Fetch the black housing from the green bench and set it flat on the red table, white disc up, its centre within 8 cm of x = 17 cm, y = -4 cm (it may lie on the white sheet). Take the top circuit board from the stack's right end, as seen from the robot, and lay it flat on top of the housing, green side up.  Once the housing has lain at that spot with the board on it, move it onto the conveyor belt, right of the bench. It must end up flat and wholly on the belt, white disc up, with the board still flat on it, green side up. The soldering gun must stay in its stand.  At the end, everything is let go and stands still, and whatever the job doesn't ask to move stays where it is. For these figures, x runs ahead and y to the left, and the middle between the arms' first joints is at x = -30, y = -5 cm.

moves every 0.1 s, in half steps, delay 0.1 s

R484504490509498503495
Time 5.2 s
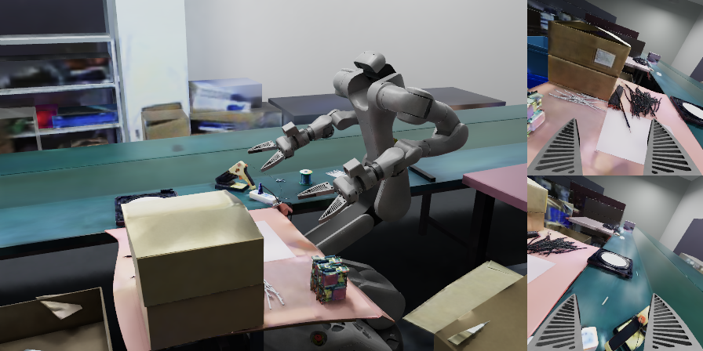C520 R493668749412536469457469585119e649625802 L539668624413536466455471584119e686625697

R468510482519494507495
R448514468530490511483
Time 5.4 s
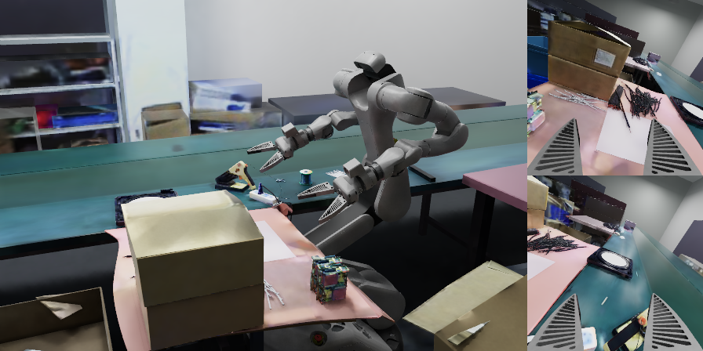C520 R490669748412536470456463582114e645629804 L539668624413536466455471584119e686625697

R435518462536488511486
R419516454543486516479
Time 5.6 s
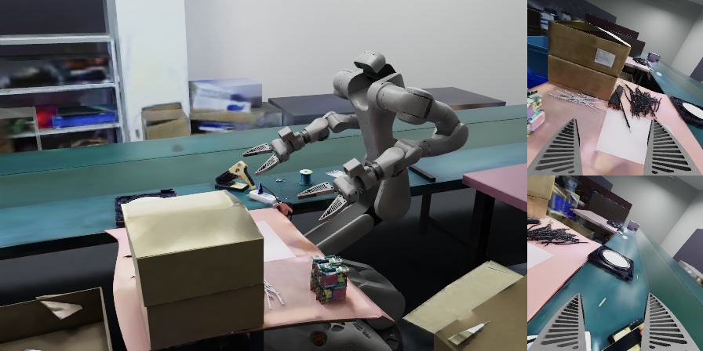C520 R483673743412538471454448572095e632641808 L539668624413536466455471584119e686625697

R410516448549484518486
R409514450549484518480
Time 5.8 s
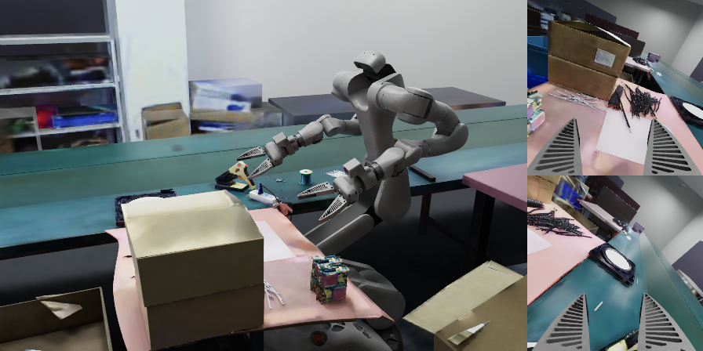C520 R477676739412538472453437562084e620648811 L539668624413536466455471584119e686625697

R407508456546484519487
R407506458546484519481
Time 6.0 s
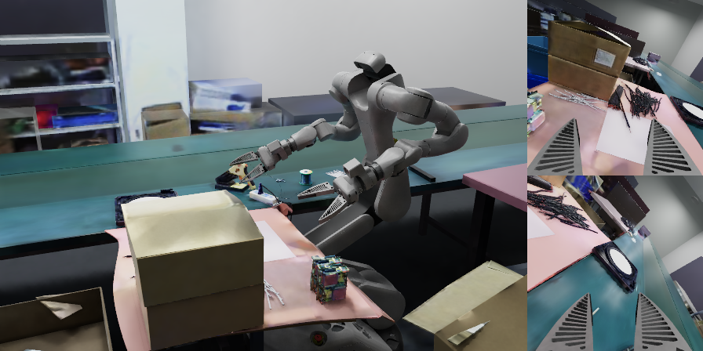C520 R468679732412538473453423544066e599655814 L539668624413536466455471584119e686625697

R404508459548486520487
R398506463546488521479e363518480
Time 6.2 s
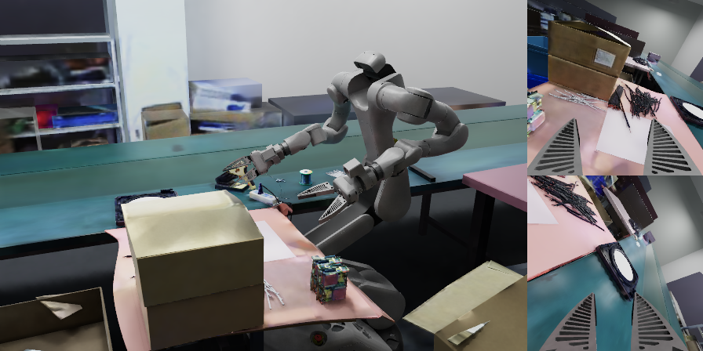C520 R463682728412539474454417531056e588657813 L539668624413536466455471584119e686625697

R394504468544488520485e388514468
R403518467535490515492
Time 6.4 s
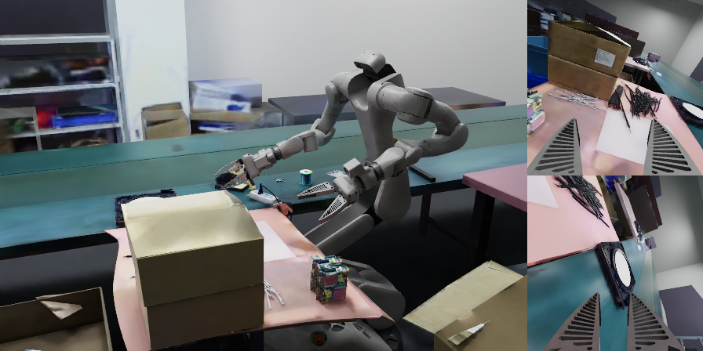C520 R453684725410537476459410516040e576658811 L539668624413536466455471584119e686625697

R405522470529492515500
R405528474524492511500
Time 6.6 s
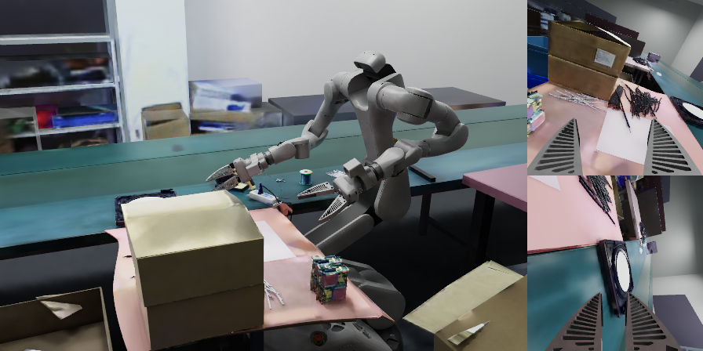C520 R444687722409536477462407505040e569659807 L539668624413536466455471584119e686625697

R406534477520492509500
R424532481512496507500e469512457
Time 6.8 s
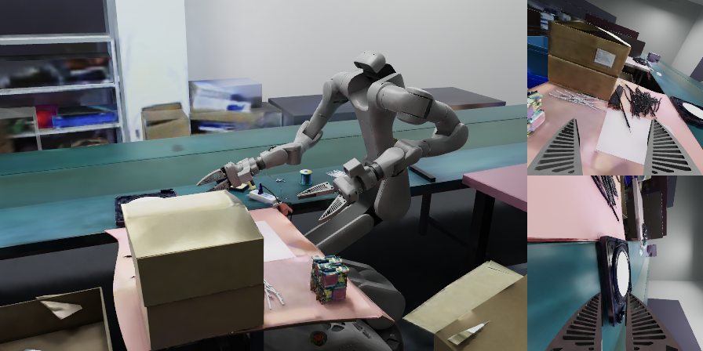C520 R433692720409534477466406495040e563660803 L539668624413536466455471584119e686625697

R441530481508498503500e478512460
R458514487
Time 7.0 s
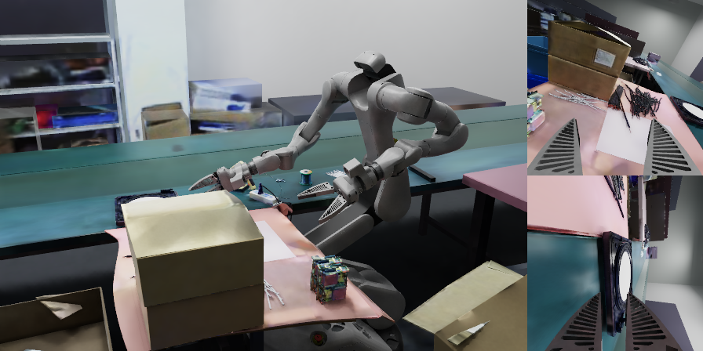C520 R429695718409535478466406493040e561661800 L539668624413536466455471584119e686625697

R469506491
R486506493
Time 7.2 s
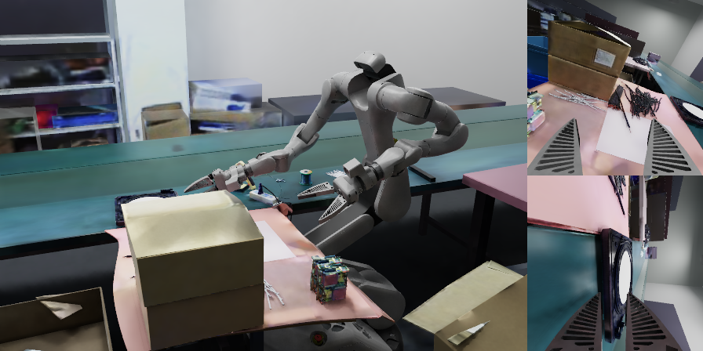C520 R425695718409534478467406493040e560661798 L539668624413536466455471584119e686625697

R495502496
hold
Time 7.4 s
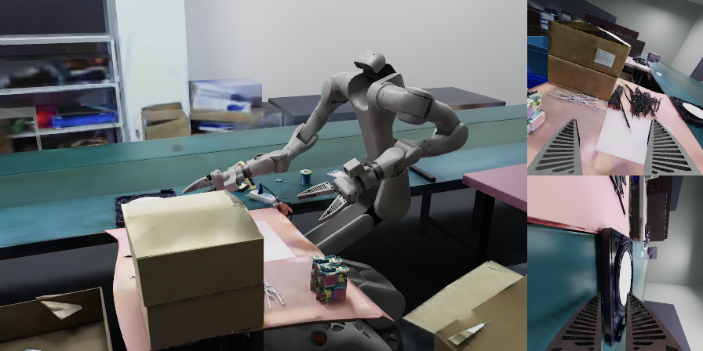C520 R425696717409534478467406493040e559662797 L539668624413536466455471584119e686625697

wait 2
R495504496
R491506495
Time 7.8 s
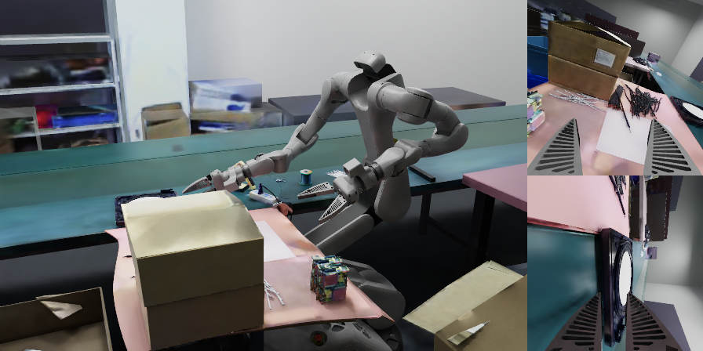C520 R424696717409534478467406493040e559662797 L539668624413536466455471584119e686625697

R491506495
R491506495
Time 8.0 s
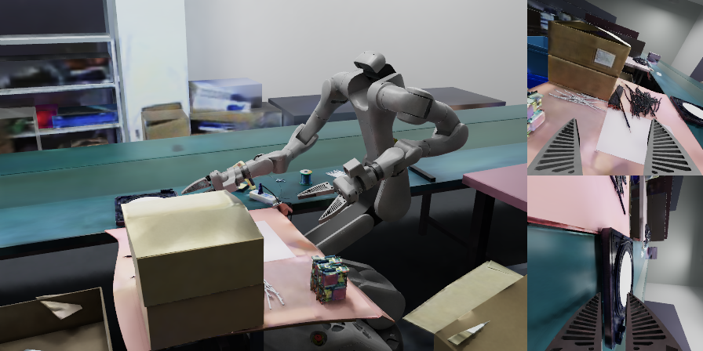C520 R423697717409534478467406493040e558662796 L539668624413536466455471584119e686625697

R491506495
R491506495
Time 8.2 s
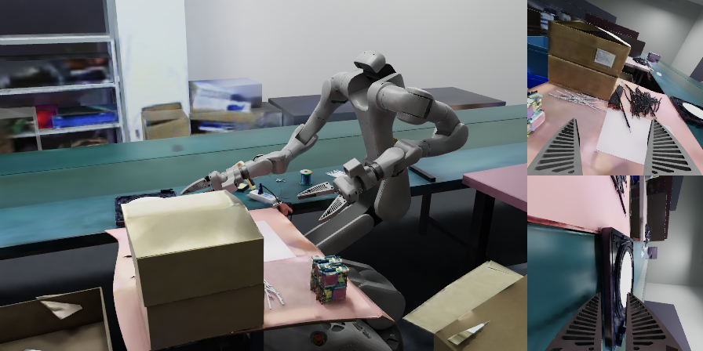C520 R423697716409534478467406493040e558662795 L539668624413536466455471584119e686625697

R491506495
R491508495
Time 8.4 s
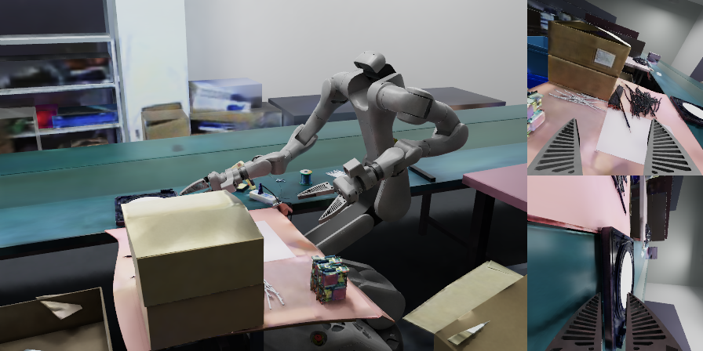C520 R422698716409534478467406493040e558662795 L539668624413536466455471584119e686625697

R495506496
R497508497
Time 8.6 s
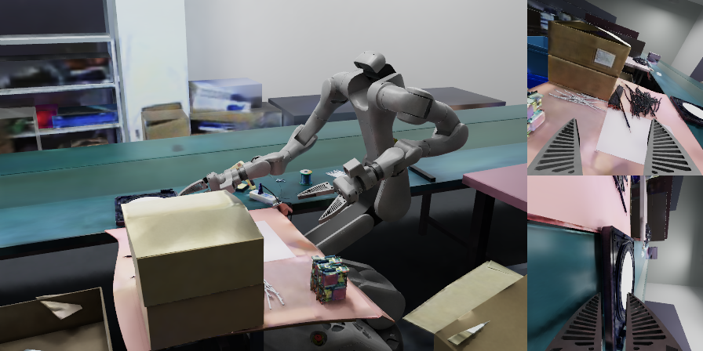C520 R421698716409534478467406493040e557662794 L539668624413536466455471584119e686625697

R497510497
R497510497
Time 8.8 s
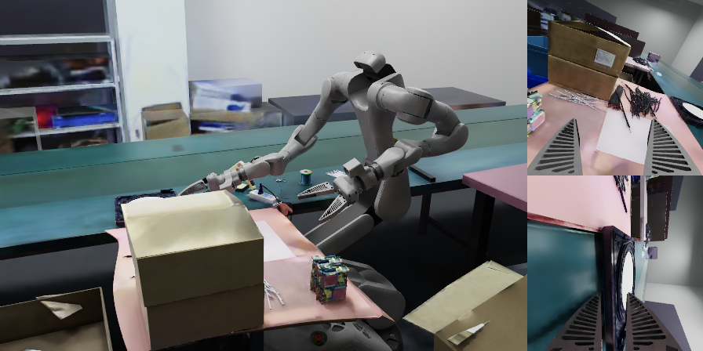C520 R420699716409534478467406493040e557662794 L539668624413536466455471584119e686625697

R497508497
R497510497
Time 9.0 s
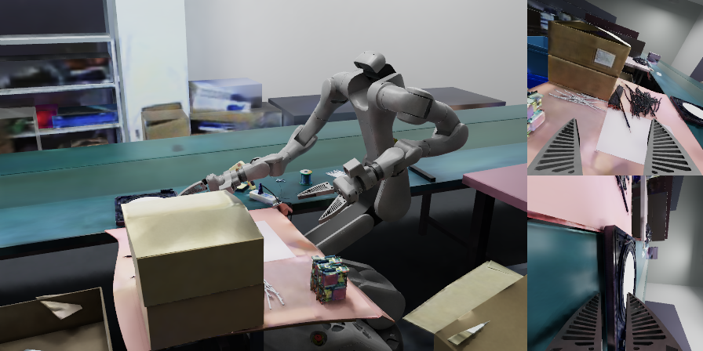C520 R420700716409534478467406493040e557662793 L539668624413536466455471584119e686625697

R497510497
R497510497
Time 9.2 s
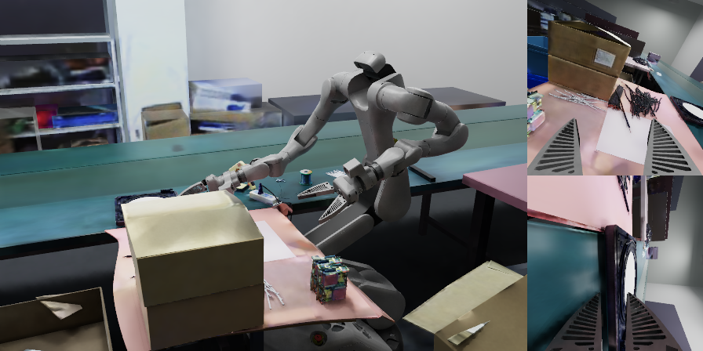C520 R420701716409534478467406493040e557663793 L539668624413536466455471584119e686625697

R497510497
R499512497
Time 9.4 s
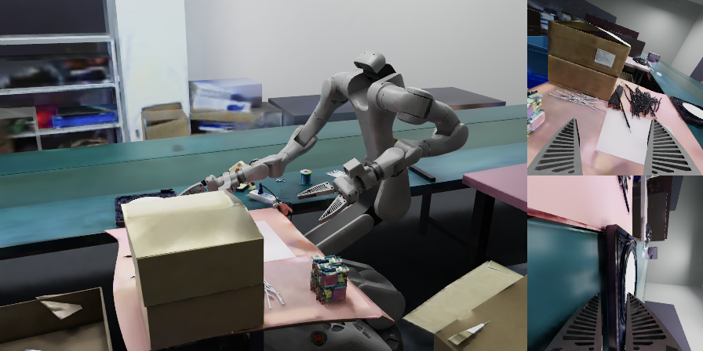C520 R419701715408533478468406493039e557663792 L539668624413536466455471584119e686625697

R500500500
R500500500500500500500
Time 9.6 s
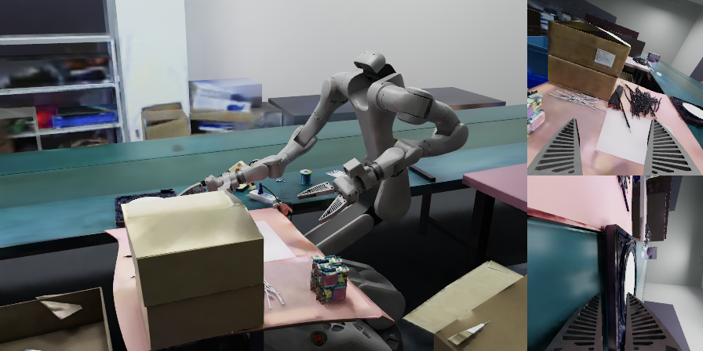C520 R419701715408533478468406493039e557663792 L539668624413536466455471584119e686625697

hold
hold
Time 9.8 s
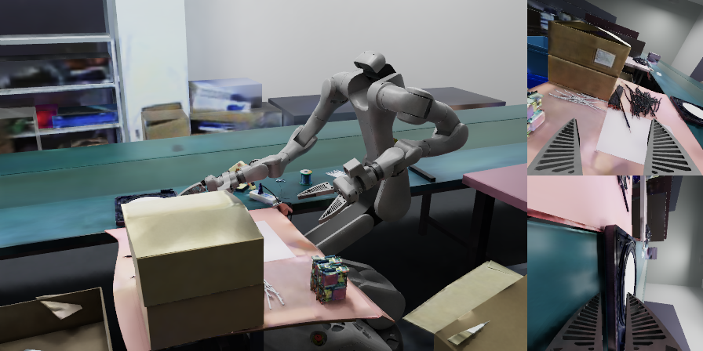C520 R419700715408533478468405493039e557663792 L539668624413536466455471584119e686625697

hold
hold
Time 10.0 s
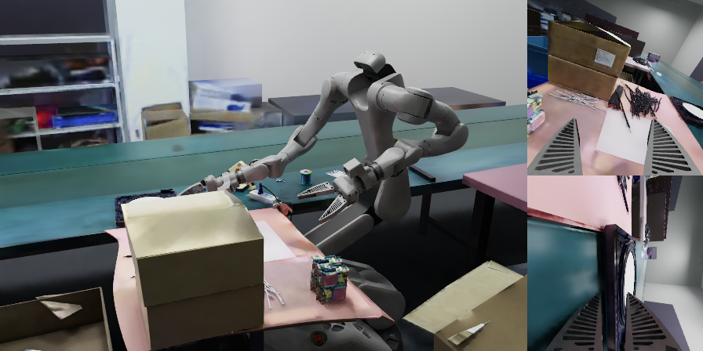C520 R419700715408533478468405493039e557663792 L539668624413536466455471584119e686625697

R492502497
R482500496501500496500
R481498493
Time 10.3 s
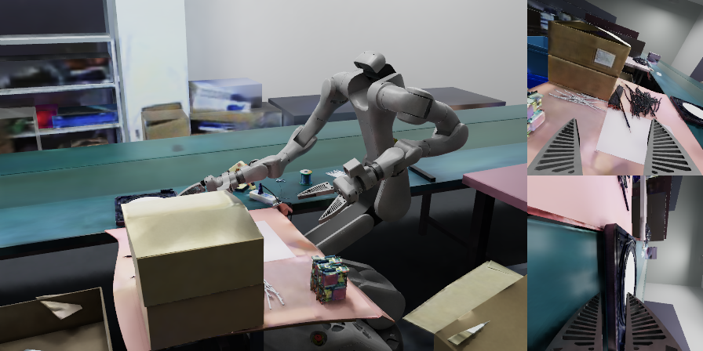C520 R417701715409534478467406493039e555662791 L539668624413536466455471584119e686625697

R483498494
R491500495500498500461
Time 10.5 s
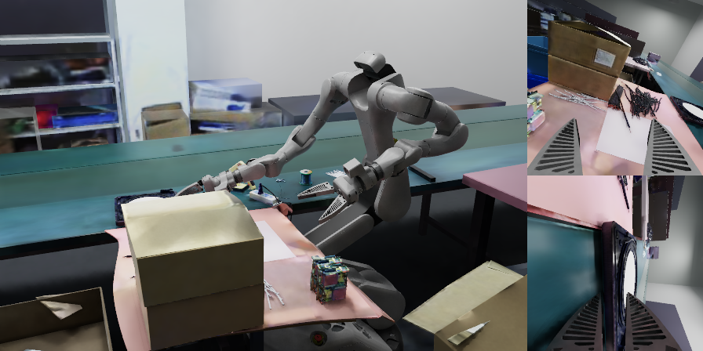C520 R416701715409535478466406493039e555662791 L539668624413536466455471584119e686625697

R497498497500498500461
R498496499499500502475
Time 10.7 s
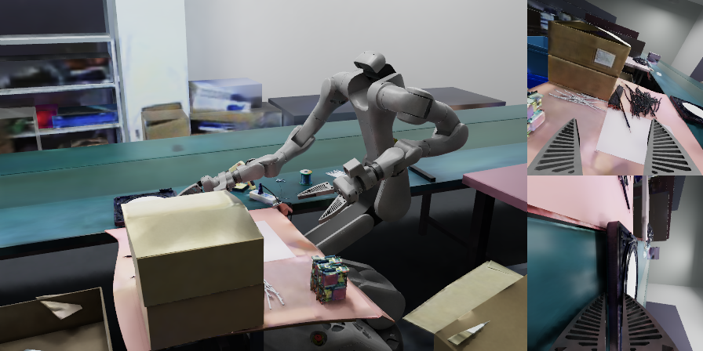C520 R415701714409535478466406492025e554662790 L539668624413536466455471584119e686625697

R498496499500500500475
R498498499500500500475
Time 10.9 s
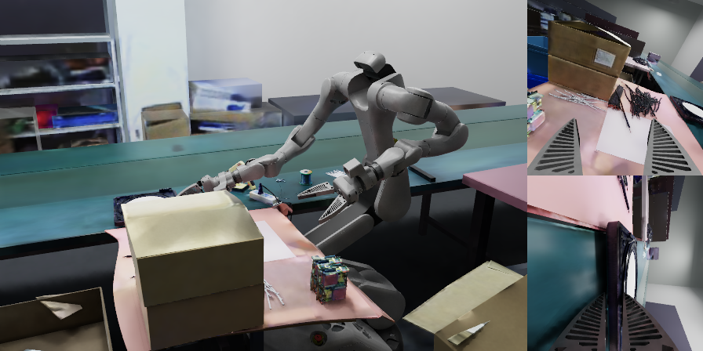C520 R415701714409534477467406492025e554662790 L539668624413536466455471584119e686625697

hold
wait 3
R500486500498500506490
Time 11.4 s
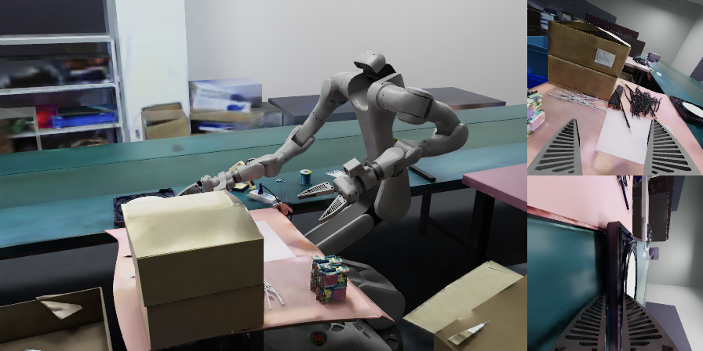C520 R415700714409534477467406493025e554662790 L539668624413536466455471584119e686625697

R500472500497500509490
R510450497496500516490 Le519494464
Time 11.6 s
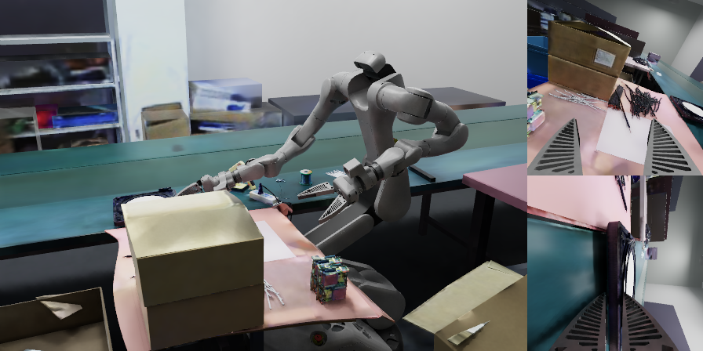C520 R415698714408532477469405494024e555662791 L539668624413536466455471584119e687625696

R518430496496498524490 Le526492452
R537418496494496528478 L501500496495508496500
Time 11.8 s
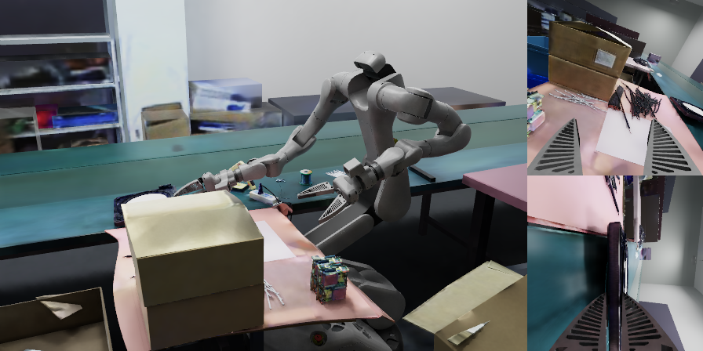C520 R417692713406524476476403495021e557663792 L539668625413536466455471585119e688625693

R553410494494496530479 L502498488494512494500
R578420490493492525480 L499492485490520492500e521508418
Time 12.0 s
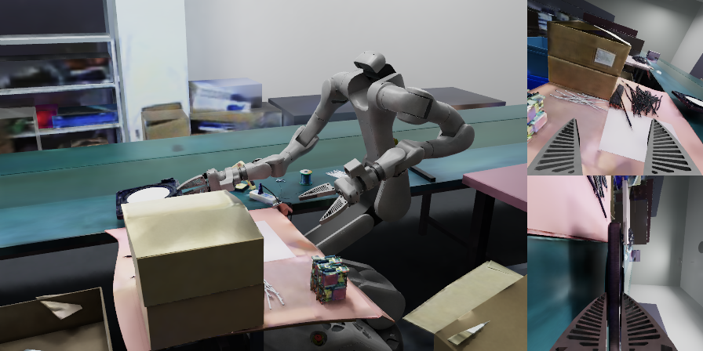C520 R422683712405514474486401497021e561663795 L540669623413538468457475587119e690625689

R597438486495488519480 L497488480487526489500e522508397
R614462484497484514490 L497490480484532486500
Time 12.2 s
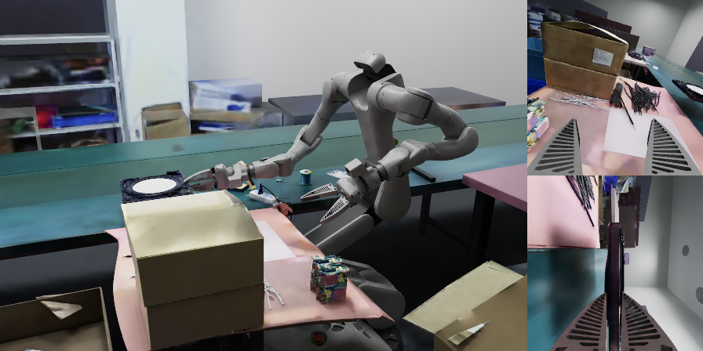C520 R431677710405507469492400499021e567663799 L541668619412541474464481591119e691626681

R626476480497482509490 L495486479481534487500
R634490476498480506490 L494486475479534486500
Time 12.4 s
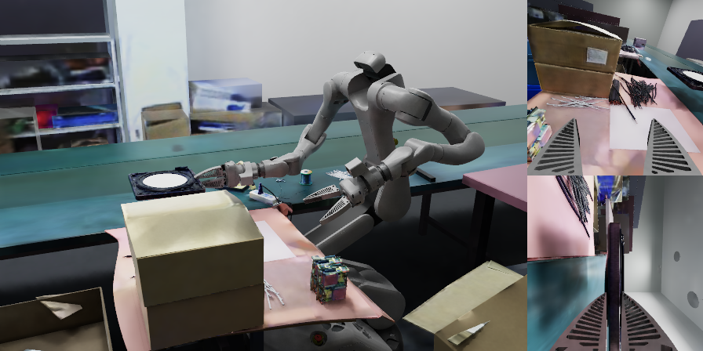C520 R446674708407504462496400500021e574660807 L542667616412545483476491597119e692627669

R635488474501480504490 L495486473480536484500
R633492474501480504490 L495486473482536485500
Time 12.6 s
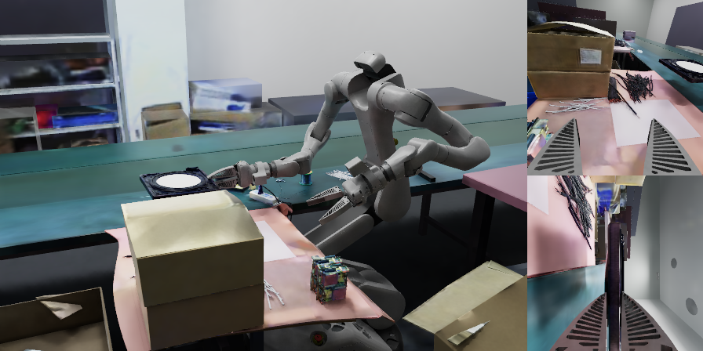C520 R456674705410503457497400500021e578658811 L543667613413548489485497599119e692627661

R627494478499480504490e565470545 L493486472482534485500e494452376
R625504479499482504490e562470539 L493486472480536484500e490438380
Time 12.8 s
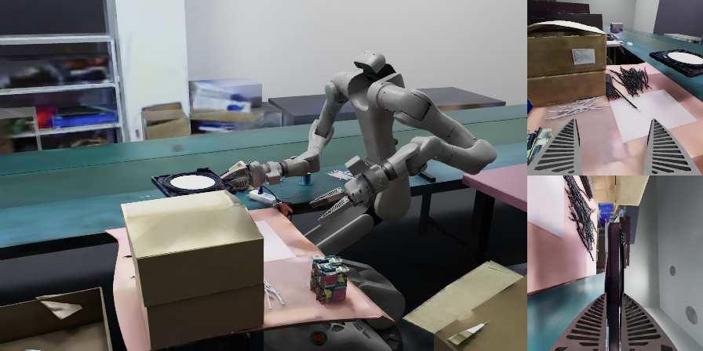C520 R469674703413502451498400500021e584656816 L543666610415552495496503600119e691623650

R627512478499482502490 L495486473478538484500
R625524477500480500490 L494484468478536486500
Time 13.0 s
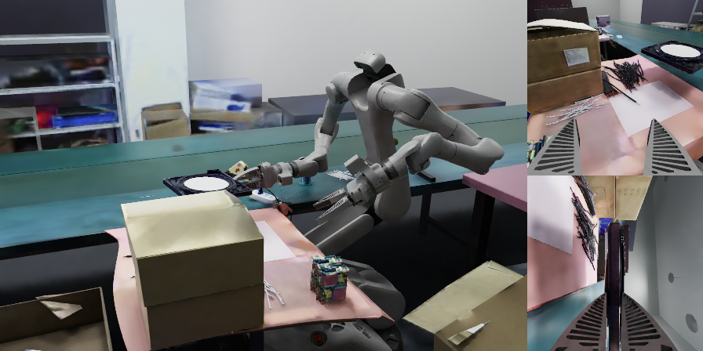C520 R484676700417502444498400500021e590652820 L544665606419559504513511599119e690616637

R623528476499480502490 L494484470479534486500
R621538476502482501490e546476519 L493484472480536484500
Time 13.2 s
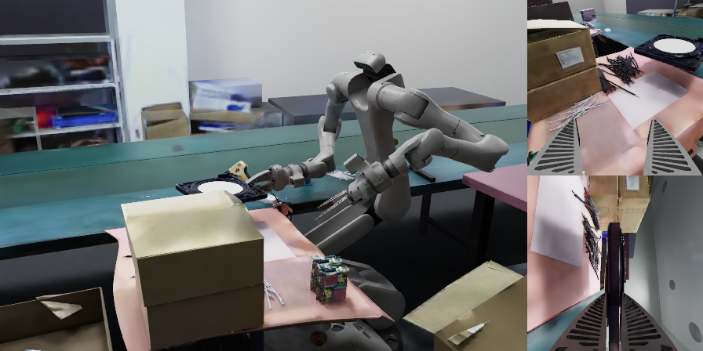C520 R493679698420502440498400500021e593650822 L545665603423563507522515596119e688611631

R616542478503482499490 L491482471478538484500
R596544481507486492490 L489486471479536486500
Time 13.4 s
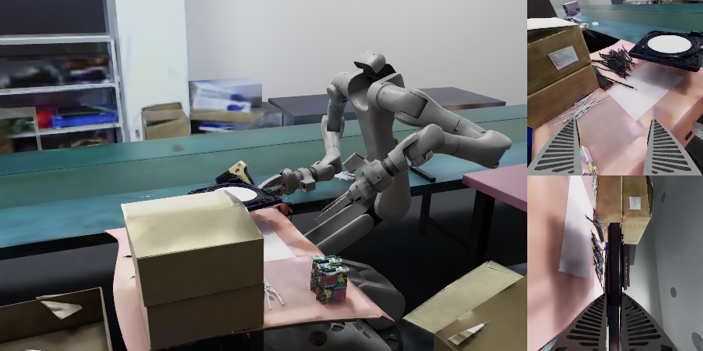C520 R505684696424503435497400499021e597648824 L546664599428569512535520592119e685605624

R578546485510488489490 L488490474481534487500
R548540492514492486490 L489496473481534487500
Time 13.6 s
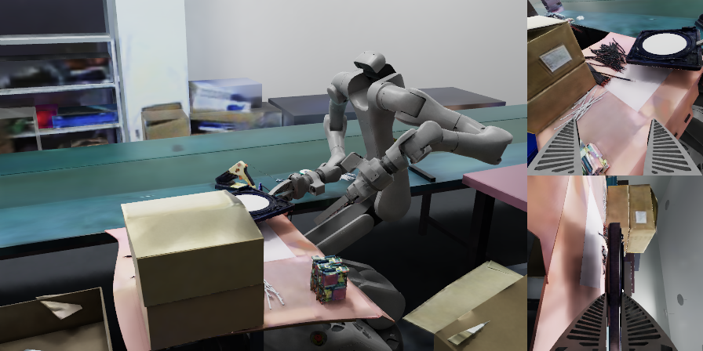C520 R513690695427510433492400495021e598646825 L547664596434574515546523586119e681600619

R530536494517496483490 L487502470481536489500
R514524497516498485490 L485508471483534489500
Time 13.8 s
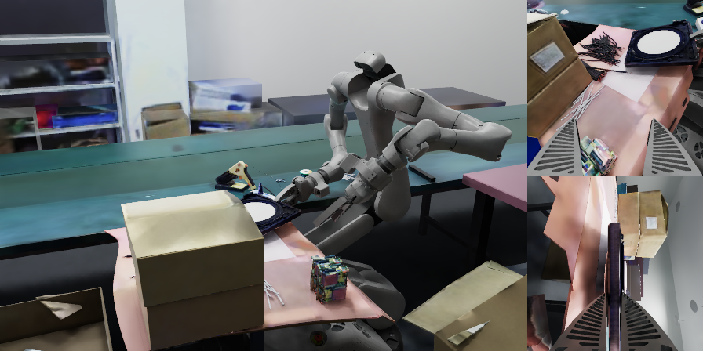C520 R516695694429519432485402488021e598645826 L549666592441579518557525578119e676597614

R506526500517500483490 L482512472483532489500e443444456
R506532502517500483514 L482516472483534489500e441442457
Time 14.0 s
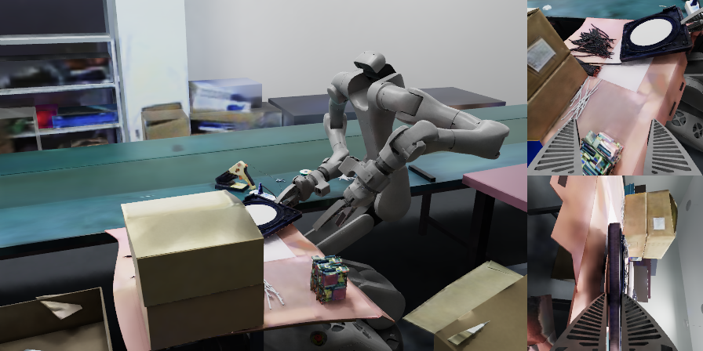C520 R516697694430527433480404482022e598645826 L549668587446582518565527571119e672592610

R502522501511500487505 L487524476483536488500
R503510503506500494517 L483522477484534490500
